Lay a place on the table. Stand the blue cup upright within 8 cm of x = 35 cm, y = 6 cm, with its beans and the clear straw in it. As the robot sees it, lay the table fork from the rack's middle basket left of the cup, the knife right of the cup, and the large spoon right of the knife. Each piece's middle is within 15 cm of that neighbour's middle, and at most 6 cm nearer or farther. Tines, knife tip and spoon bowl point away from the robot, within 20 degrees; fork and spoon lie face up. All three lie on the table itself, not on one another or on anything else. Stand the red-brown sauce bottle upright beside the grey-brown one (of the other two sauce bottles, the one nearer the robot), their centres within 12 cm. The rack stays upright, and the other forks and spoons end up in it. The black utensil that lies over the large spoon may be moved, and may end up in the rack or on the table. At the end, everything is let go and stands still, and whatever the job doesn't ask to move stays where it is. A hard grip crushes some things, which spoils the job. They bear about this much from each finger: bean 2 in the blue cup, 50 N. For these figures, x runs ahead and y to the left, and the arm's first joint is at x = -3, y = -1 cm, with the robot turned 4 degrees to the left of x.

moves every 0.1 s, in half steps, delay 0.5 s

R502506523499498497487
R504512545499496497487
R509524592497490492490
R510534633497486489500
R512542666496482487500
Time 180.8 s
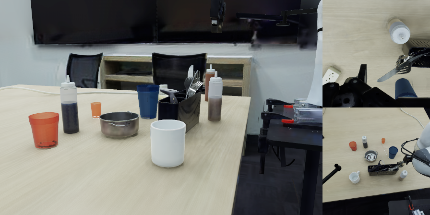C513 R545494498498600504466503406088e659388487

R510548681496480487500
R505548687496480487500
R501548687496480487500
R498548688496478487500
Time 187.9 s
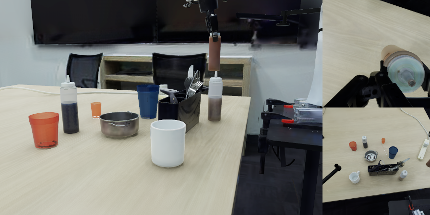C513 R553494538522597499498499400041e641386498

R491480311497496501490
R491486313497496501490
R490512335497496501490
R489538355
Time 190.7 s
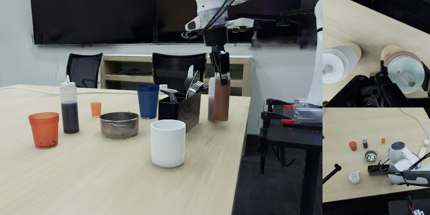C513 R547531470520598500507499400041e622390493

R505500503
R504500502
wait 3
R502516501
R502530501
R500540500
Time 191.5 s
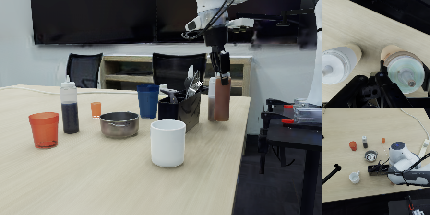C513 R547531470521598500507499400041e622390493

R496548498
R491542495
R488532494
R487524495496502503527
R485518494497502505527
R485514494497502505527
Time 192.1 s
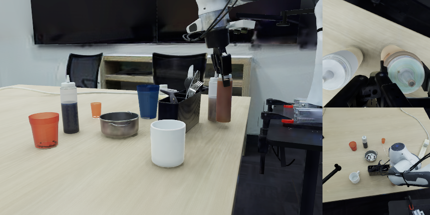C513 R549534471522597502507500400041e621390493

R485514494497500505520
R491514495499500502510
R496514495
R497512496
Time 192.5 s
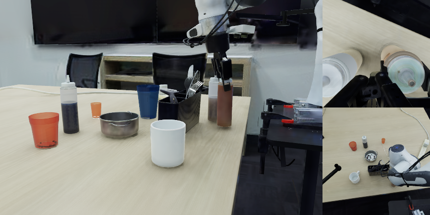C513 R549536471523597501507500400048e618391493

R497508496
hold
R496498498
R496496500
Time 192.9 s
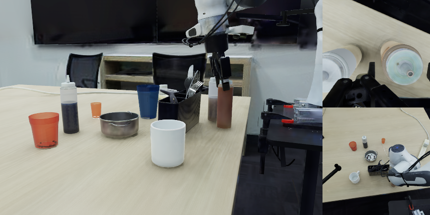C513 R548537471521598501507499400068e618391493

R498496499
hold
hold
R504498502
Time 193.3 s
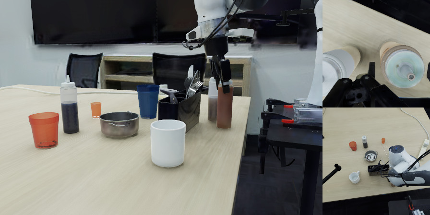C513 R548538470521598501507499400068e616392494

R504498502
R504498502
R504498502
R504476502
R504454502
R504410502
R503372499497500501500
R496366494489502512472
R490374488480502521472
R487408486472504533476
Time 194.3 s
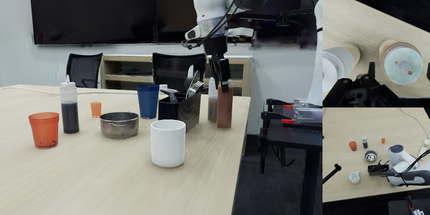C513 R547537470521598501507499400068e618391493

R485438490466506539486
R479464493465508545500
R475480496465508550500
R475492496469508547500
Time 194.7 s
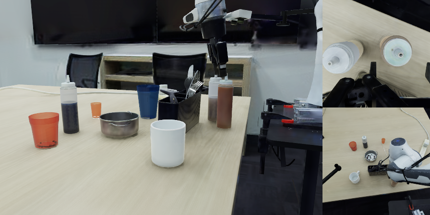C513 R543521469517598498504497400054e628388492

R474498498470508545500
R473506500474508543500
R472510501476508542500
R470518505477508540500
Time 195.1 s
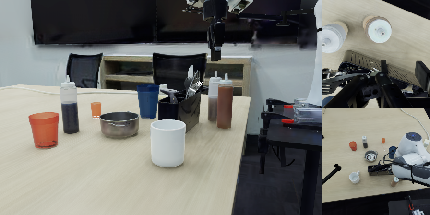C513 R538512466498598479501479402040e639387490

R468524506480508539500
R470528509486506531500
R473530513492506525500
R478522516498504517500
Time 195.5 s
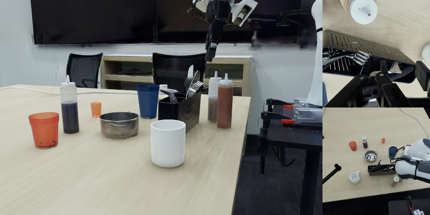C513 R533511463477590463502463407040e642386491

R482514518503502513500
R486510518505502507500
R491506518506502505500
R494506517506502505500
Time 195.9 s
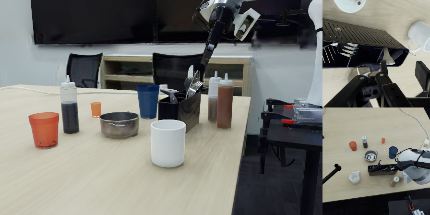C513 R530514461462580453506451413040e639386492

R495506518506502505500
R497508514505502503500
R499506511
R499504506
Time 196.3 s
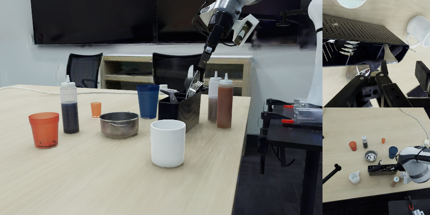C513 R528514461459578452508450414040e636387492

hold
hold
hold
hold
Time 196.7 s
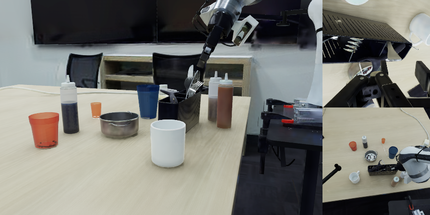C513 R527515463458578454508452413040e636387492

R491510491
R483520485
R473534477500502500500
R468546475
R467554472
R468558470
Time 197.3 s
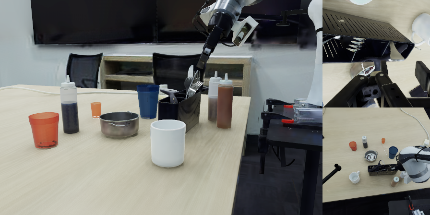C513 R527515463457578454508453412040e634387492

R473550473
R480542478
R485526486
R491512491
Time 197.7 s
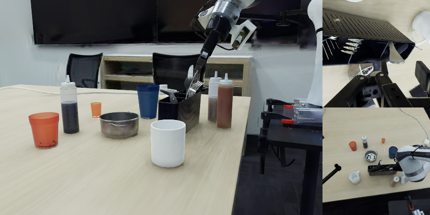C513 R524520460456577454507452412040e628388491

R494502495
R496496494
R498494495
R500496496
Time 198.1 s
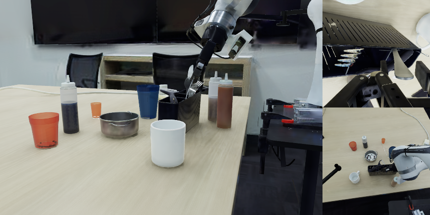C513 R521527457457578454507452412040e620391490

R500496496
hold
R499498502500500500460
R498498504500500500460
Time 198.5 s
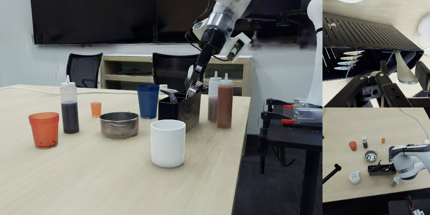C513 R520528457457578455507453412040e618391489

R500498504500500500463
R501498503500500500473
R502498501500500500480
R502498501500500500480
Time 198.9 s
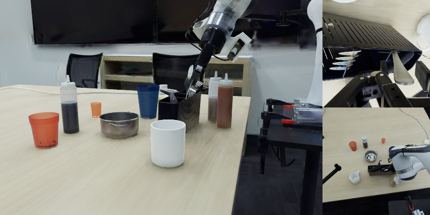C513 R520527456457578455507453412037e618391489

R502500501500500500480
R498490504505498491490
R497482505509496482490
R495474509514494473490
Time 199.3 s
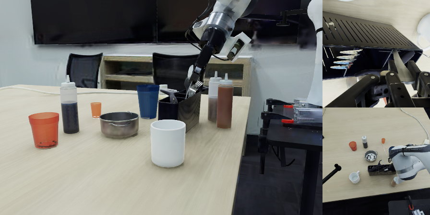C513 R520527456457578455507453412020e618391489

R497468510516496468490
R506458505514498469490
R515452501510498471490
R525446499505498473490
R530442499504498475490
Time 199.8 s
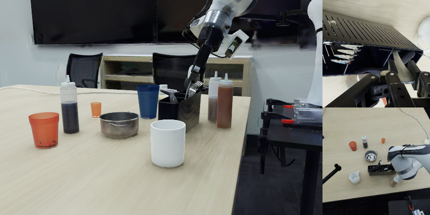C513 R519526457464582457507456410020e619391490

R529432504502500479490
R528422507501500480490
R529404517501502485490
R532390525500502487490
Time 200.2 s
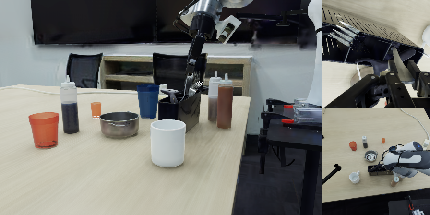C513 R518520457475590463505463407020e623390491

R527396539500514487490
R524410549501526485490
R512436565504546479490
R500460574505562473490
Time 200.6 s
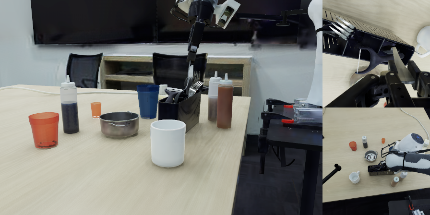C513 R519509457481592465504465406020e630388492

R489474582506572471490
R484480584505578469490
R480480582505580469490
R477480580505580469490
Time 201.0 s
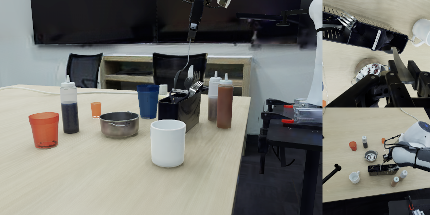C513 R519494463479592468493465406020e639386493

R472482580505582469490
R471484582505582469490
R470486581506582467490
R469486583506582467490
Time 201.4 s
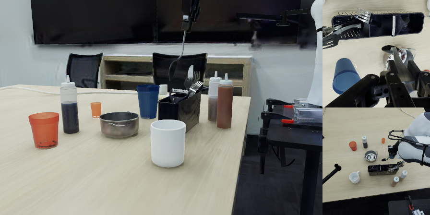C513 R515489476478595478455470416020e641386494

R472490585505584469490
R476492586504584471490
R487502590502586474490
R499508594500588478490
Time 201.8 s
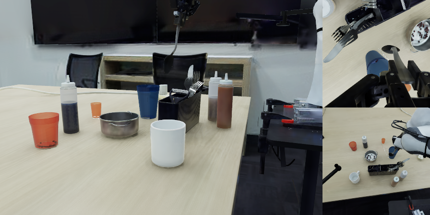C513 R510484489481597488422478441020e637387495

R518522604495592484490
R537534611492596489490
R559548618488598496490
R576558615487598504490
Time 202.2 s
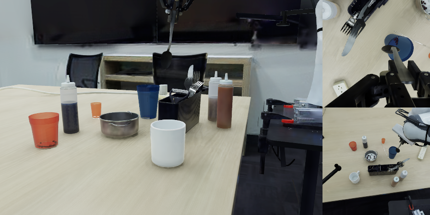C513 R505481502488599495403487478020e631388497

R587566610486600511490
R597566604484600514490
R602564600483600516490
R603562598482600518490
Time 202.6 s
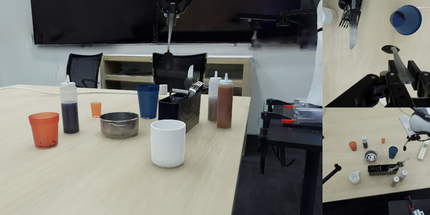C513 R506484519489599497403490524020e629388499

R603562598484600519490
R601562597484600519490
R599562596482600518490
R597562595482598518490
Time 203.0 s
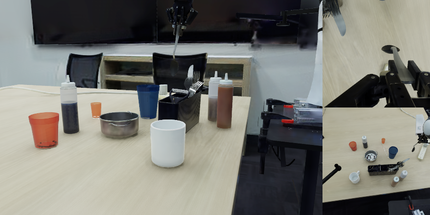C513 R515493539480598498428487568020e633387501

R590570591482596518490
R585576589482594518490
R567586571484580514490
R550596555486568511490
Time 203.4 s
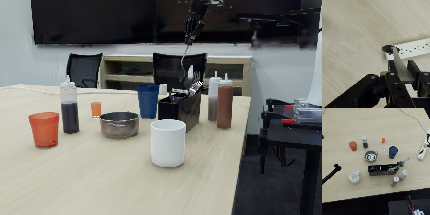C513 R527502558470595505471486595020e637387501

R532586534488550505490
R520572522490536502490
R511546510493522501490
R502526501493512501490
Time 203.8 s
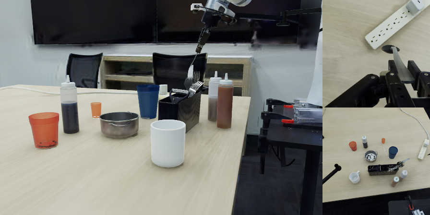C513 R540511574463592514517492598020e636387504

R496512495496506500490
R494506495
R495508493
R496508494
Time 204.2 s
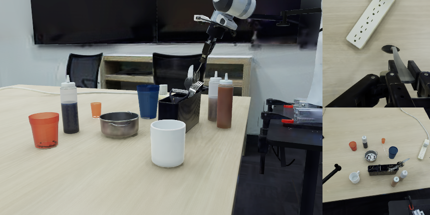C513 R545521579464592518538497593020e630388508

R498508495
R499508497
R501506498
hold
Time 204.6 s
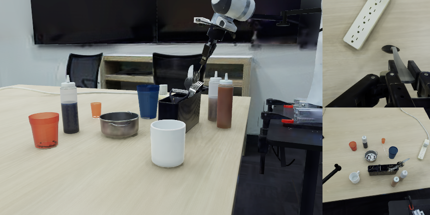C513 R545521579464592518539497592020e629389509

hold
hold
hold
hold
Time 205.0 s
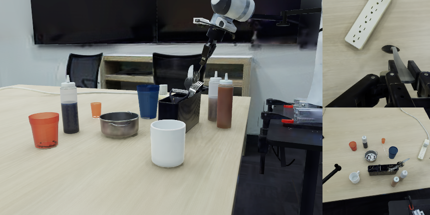C513 R545522579465592518540498592020e628389509

R513514489
R523528481
R546542467495496493490
R566550460492494485490
R580550454489494478490
R590548452486494475490
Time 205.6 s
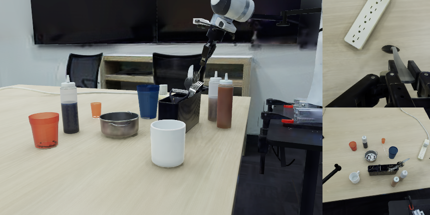C513 R545523579465592518541499591020e628389509

R597554447482496473490
R602560447481496472490
R596564448484496474490
R590566452485496477490
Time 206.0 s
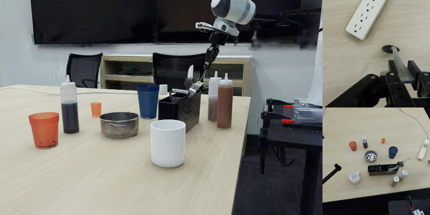C513 R550529575468594514541500591020e627389509

R584572455486498479490
R579580460488498480490
R569584466490496484490
R563586469491496486490
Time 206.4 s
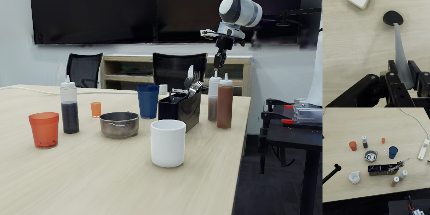C513 R562537569480598506540503592020e628389510

R549576478496494491490
R541568485499494493490
R532560490500494496490
R526554493502494496490
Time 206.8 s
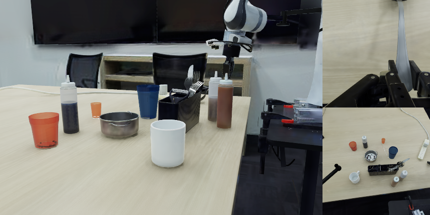C513 R572547563489599499541505591020e624391513

R521548498501492498490
R519546498501492498490
R513532500501494498490
R510522503502494501490
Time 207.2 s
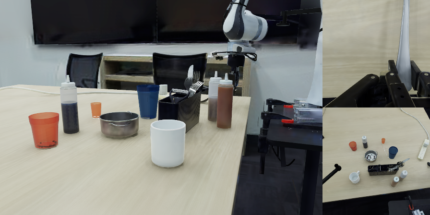C513 R577557559493600496542507590020e617394517

R507512504502494501520
R504506505502494501520
R504504505502494501520
R504502505502494501512
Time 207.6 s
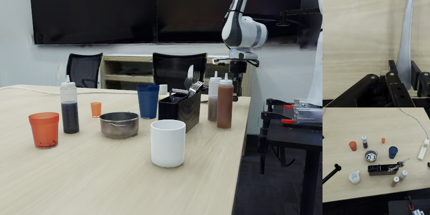C513 R580563558495600495542507591020e613397521

R504502505
R504502502
hold
hold
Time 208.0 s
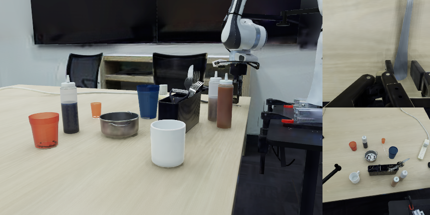C513 R580564558495600495541507591038e612399523

hold
hold
hold
hold
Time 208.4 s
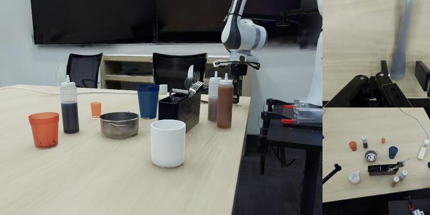C513 R580564559495600495540506592040e612399524

R503476499
R503456499
R500428496500498500500
R494404486498496499500
R480388465496486500500
R468380448495478502500
R446378425493460501500
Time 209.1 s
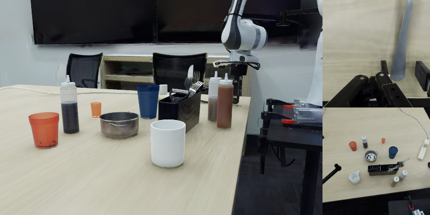C513 R580564560495600496539505592040e614398522

R431380411494444499500
R418380402494432499500
R408378399495424497500
R403378400495418497500
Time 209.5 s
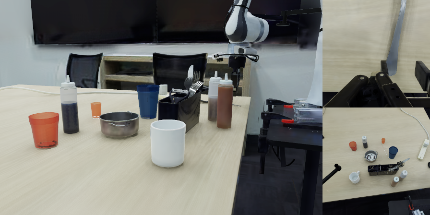C513 R577552560495600497531504595040e621393515

R402380407496416495500
R404382412498414495500
R404386415498412495500
R405408418499410493500
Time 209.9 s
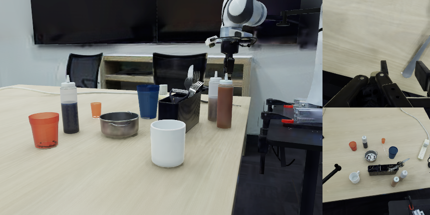C513 R563536547496600493499507600040e633388506

R408428421497408492500
R414462427498406490500
R416490432498406490500
R427510445501416489500
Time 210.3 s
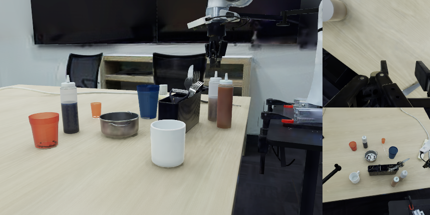C513 R546519532498600491457508590040e638387500

R436518454501426489500
R455514470501446489500
R468508484503462490500
R484500496503478490500
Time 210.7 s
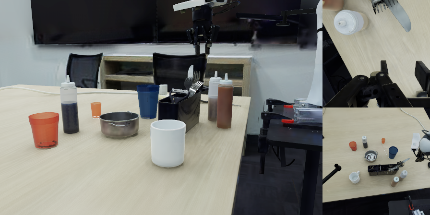C513 R532509517502599490420507560040e634387499

R495496504504488493500
R504494506504492493500
R505494507504496493500
R508494506504496493500
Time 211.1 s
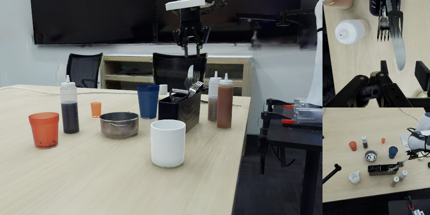C513 R523512510505599491406508532040e625389500

R508494506504498493500
R506496505504498493500
R503498504
hold
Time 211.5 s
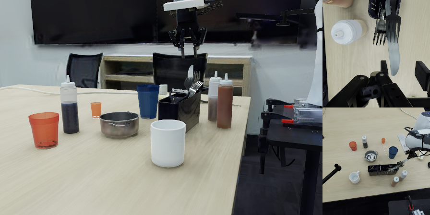C513 R521513509506599491404508527040e623390500

hold
hold
hold
hold
